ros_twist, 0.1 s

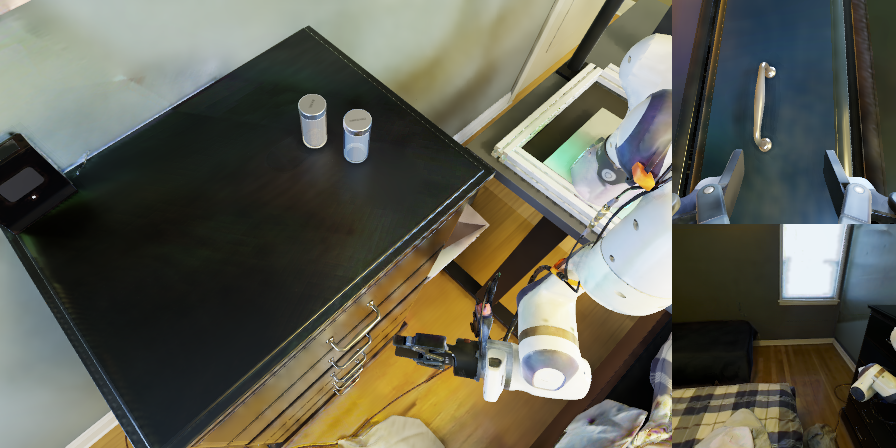R 624 -52 -300, 57 -79 -21, 4 -23 97, 62. Camera 831 -2 616, -29 -34 -89, -75 66 -1

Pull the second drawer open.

twist: {linear: {x: 0.075, y: -0.067, z: -0.067}, angular: {x: -0.08, y: -0.07, z: 0.11}}
gripper: {position: 0.062}
